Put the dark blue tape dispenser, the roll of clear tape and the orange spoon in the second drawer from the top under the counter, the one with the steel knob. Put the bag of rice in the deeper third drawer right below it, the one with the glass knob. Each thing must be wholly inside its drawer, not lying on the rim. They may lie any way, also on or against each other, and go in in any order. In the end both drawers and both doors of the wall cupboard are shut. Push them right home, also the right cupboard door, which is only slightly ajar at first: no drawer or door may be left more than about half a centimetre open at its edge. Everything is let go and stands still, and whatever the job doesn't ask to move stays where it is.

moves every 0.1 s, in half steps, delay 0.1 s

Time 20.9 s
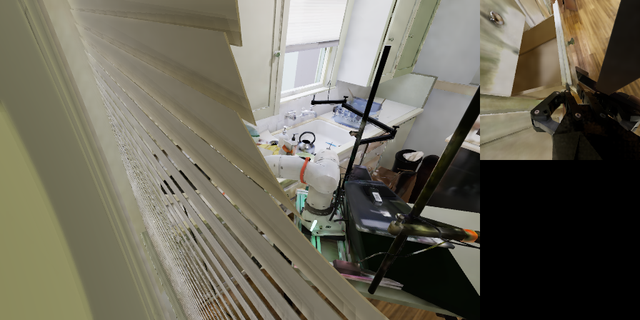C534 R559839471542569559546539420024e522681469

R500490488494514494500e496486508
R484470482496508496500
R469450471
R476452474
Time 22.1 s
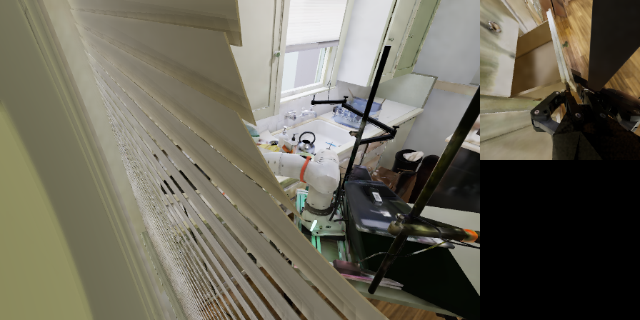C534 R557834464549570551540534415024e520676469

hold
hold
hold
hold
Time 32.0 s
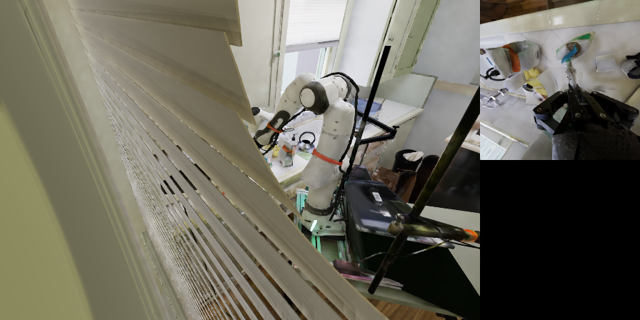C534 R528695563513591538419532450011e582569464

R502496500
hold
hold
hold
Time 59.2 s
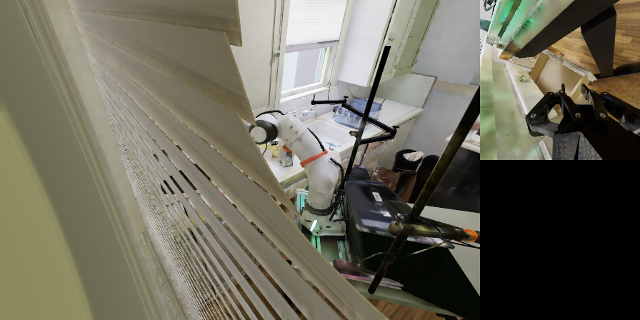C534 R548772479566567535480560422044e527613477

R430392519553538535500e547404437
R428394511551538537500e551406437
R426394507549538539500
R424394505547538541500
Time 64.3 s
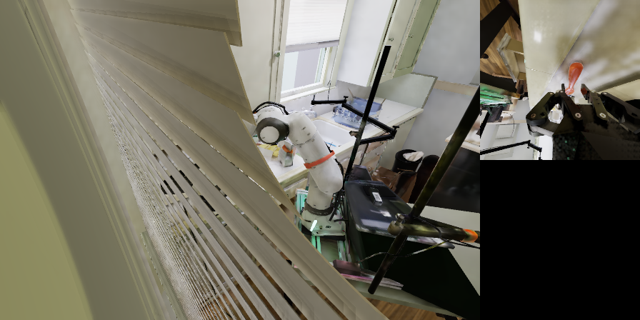C534 R473734501538573557417501555044e531598458

R502506496
hold
hold
hold
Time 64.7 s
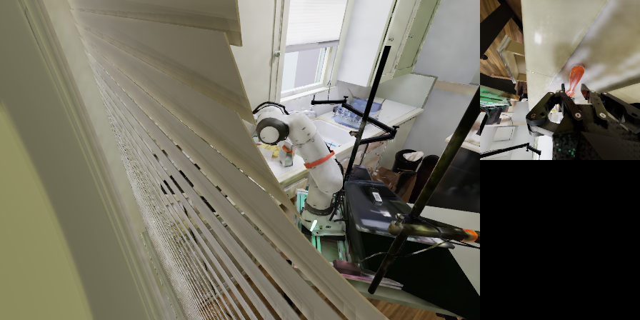C534 R473735501537574556416500554044e531598457

hold
hold
R500498500500502500460
R500498502500502500460
R500500502498502500460
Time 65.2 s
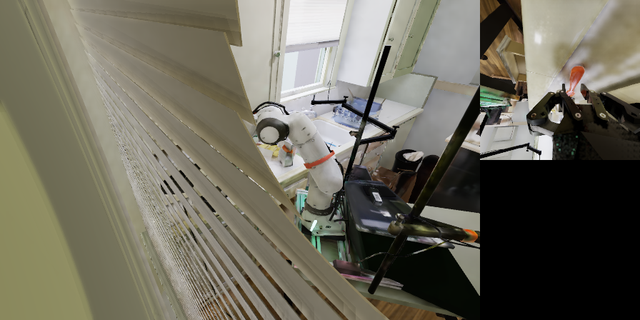C534 R473735501537574556416500555038e531598457

R502502502498500500467
R502502500498500500476
R502504500498500500484
R500486496498500500484
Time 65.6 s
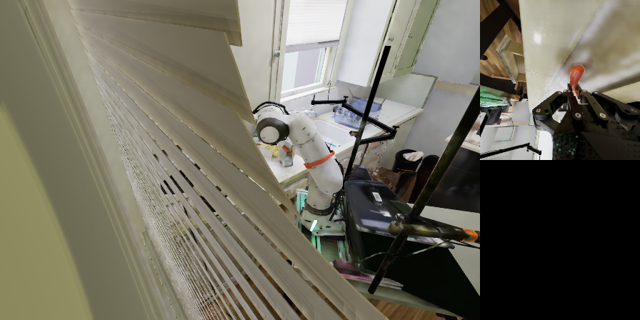C534 R473735501537574556416500555015e531598457

R498468492498500500484
R496446490e522472484
R496428486e530462479
R502438488
R508456490
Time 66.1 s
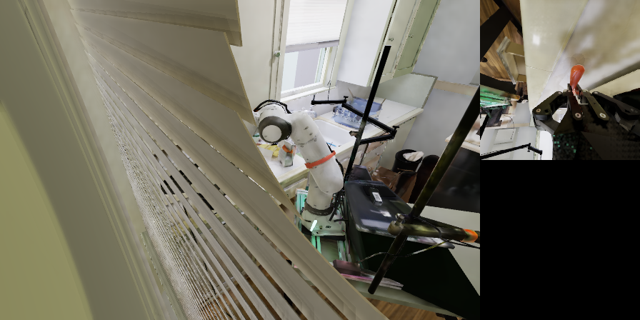C534 R471729500535575556417497555015e533595456

R514476496500498492490
R516488498500500492490
R516492500500500490490
R512490500500500492490
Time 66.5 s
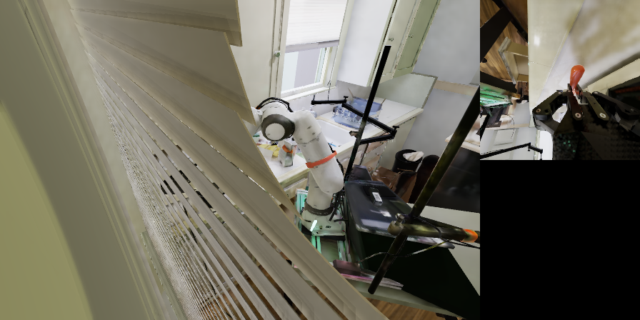C534 R471726500534575556417497555015e535593455

R508490500498498492490
R502492500
R500494500
R498496500
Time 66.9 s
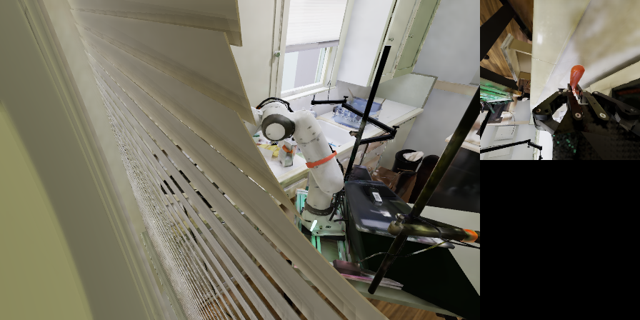C534 R473725499537575556416500555015e535593455

R496498500
hold
hold
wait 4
R526496490490502502490
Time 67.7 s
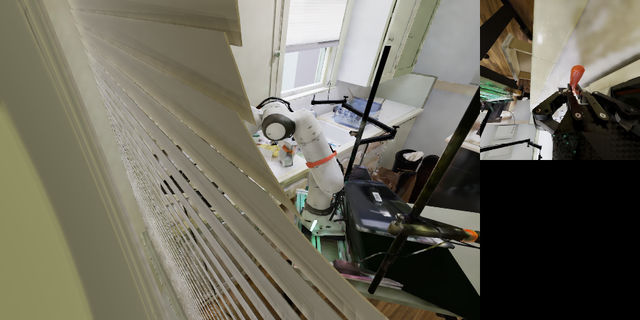C534 R472725500537575556416501555015e535592455

R554488479478502504490
R597476464460502507490
R631464454446502511490
R657458447438502515490
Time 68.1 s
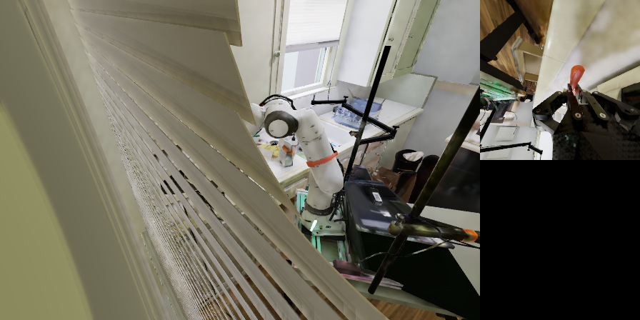C534 R479724496539580547418508556015e540588456

R671458443434502519490
R679480445434500521490
R681502447436500523490
R675538457442498525490
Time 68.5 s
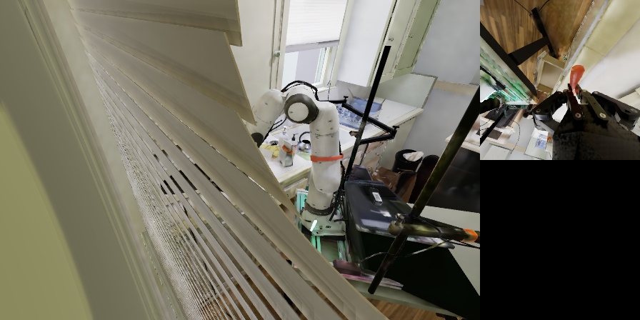C534 R498721490537591520419521554015e557577458

R665566467448498527490
R646586481456498527490
R630598492462500525490
R614606504470500521490
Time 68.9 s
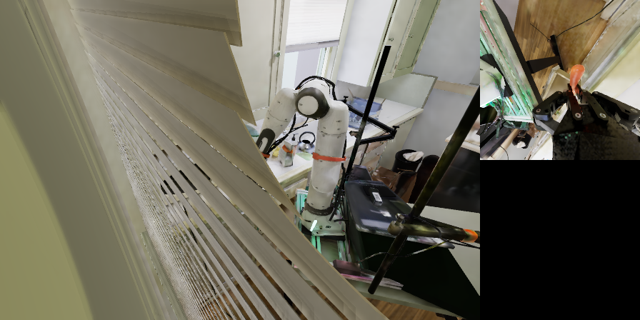C534 R524730483526596487415529545015e568572460

R606614512478498516490
R602628522486496512490
R602640526492496508490
R597650532500496502490
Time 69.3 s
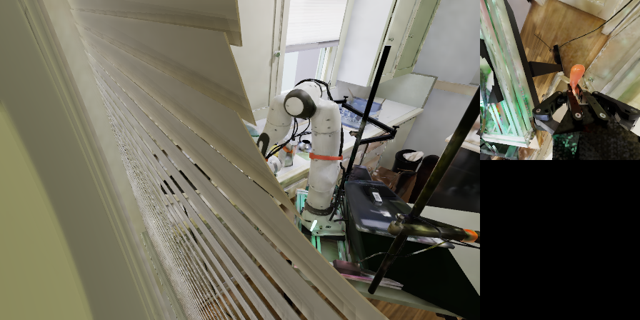C534 R538743483518595475413527541015e563576467

R593658534506496498490
R581662541516496494490
R571666545522496494490
R563670547528496491490
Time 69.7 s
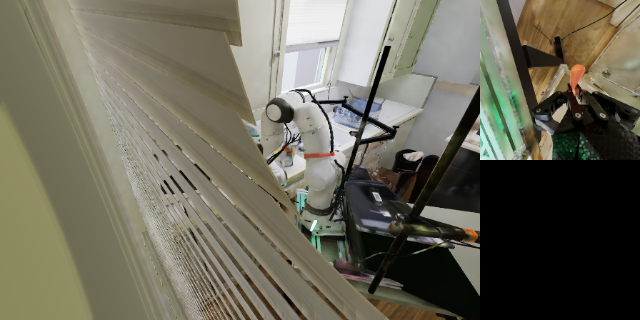C534 R554765489519596478412526539015e548594487

R559672547532496491490
R557666547532494489490
R559660549532494487490
R559646551530492485490e442698511
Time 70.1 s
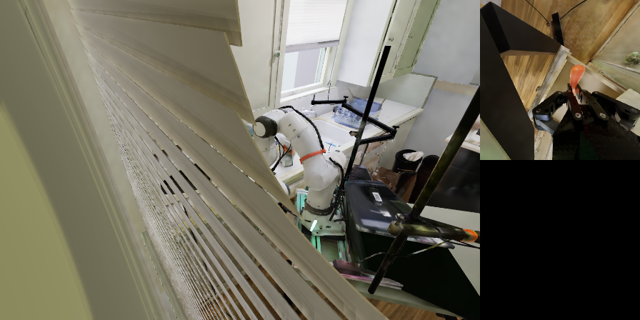C534 R564786496525597492412526540015e537620499

R555636553528492483490e448684487
R551618549524490484490
R547604547520488484490
R537582539516488488490
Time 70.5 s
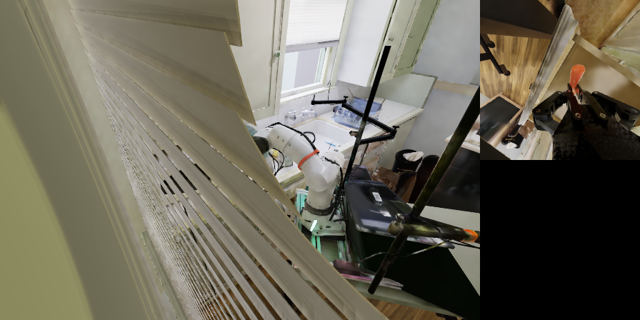C534 R573804503534594504413529540015e530643498

R527568530512490492490
R518558520508492496490
R516552516506494498490
R512536510
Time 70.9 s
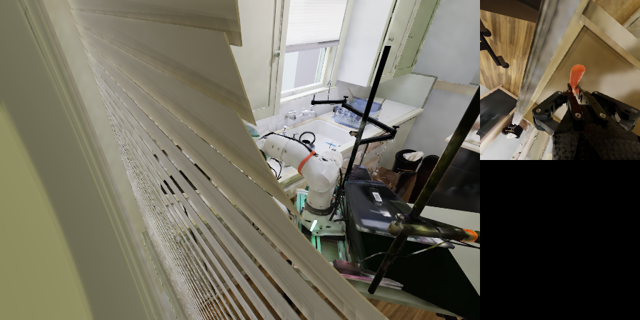C534 R577812507538592509413532537015e526655494

R508524506
R504512502
R502506500
hold
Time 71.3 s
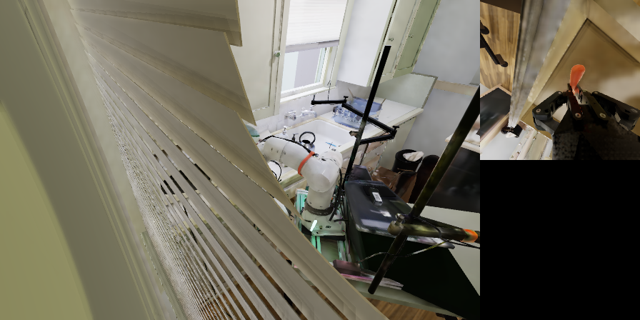C534 R578817508538592511413532536015e527660493

R502502496
R502502496
R502502496
R500502496
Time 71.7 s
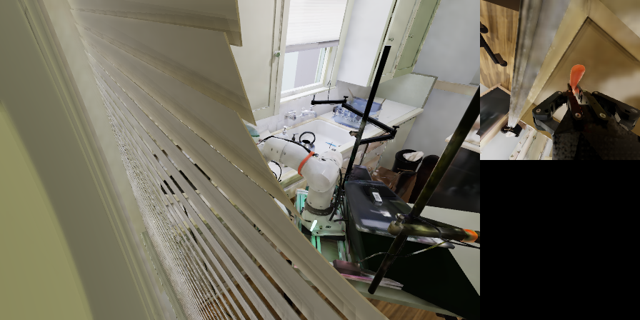C534 R579817508538592512412532536015e527660493

R498502494
R496500496
R496500496
hold
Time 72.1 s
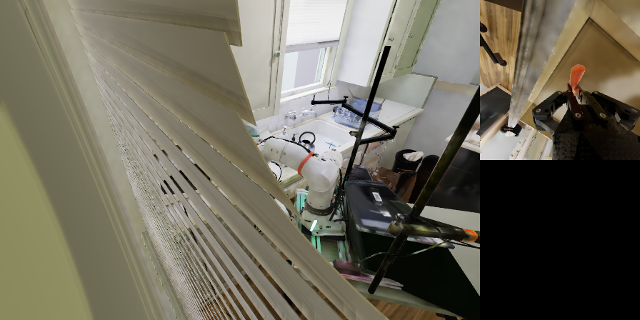C534 R579817508538592512412532536015e527661493

hold
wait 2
R500498500500502500540
R500496500500502500540
R482472496500500502540
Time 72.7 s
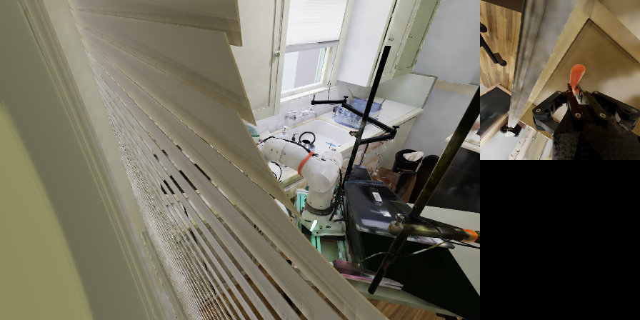C534 R579817508538592512412532536020e526661493

R466448491498496502540
R448418483498492504537
R436392477496488504528
R433374473492482506519
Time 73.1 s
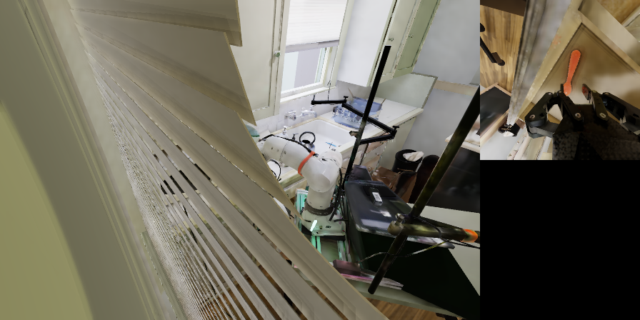C534 R574813508536592513411530534054e525656492

R437362471488476508511
R439346469478466512500
R441334469472456517500
R439324471466450519500
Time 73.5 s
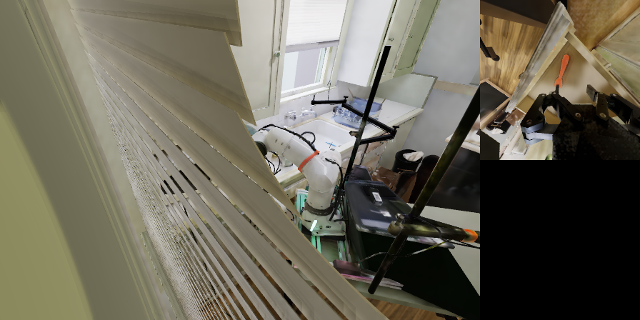C534 R563797505530595513406526522069e525637489

R441316469462448521500
R441310467460448521500
R439308465460446523500
R435302469462444523500
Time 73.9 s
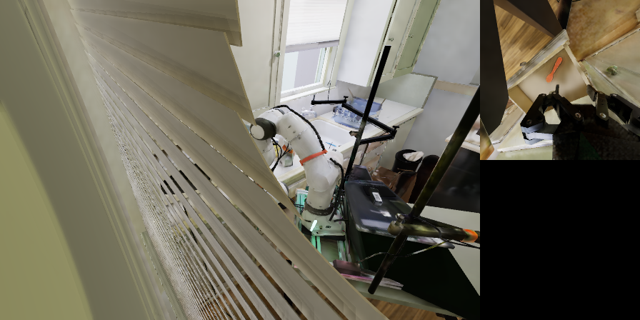C534 R552776502518598505402518496069e536610489

R435298473466442523500
R440310487476444518500
R446322497486448516500
R464364501494460510500
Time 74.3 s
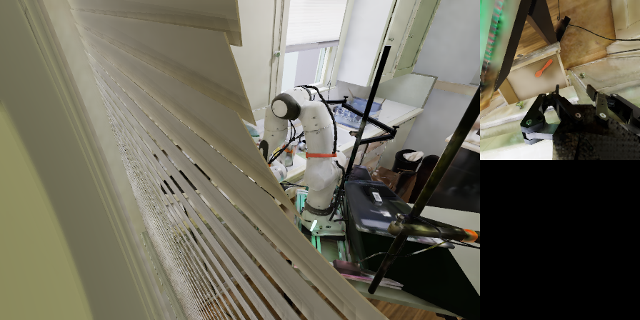C534 R539752500507600493405504469069e557583480

R480400498498470506500
R482420506502474504500
R476428514504474504500
R449420539508470508500
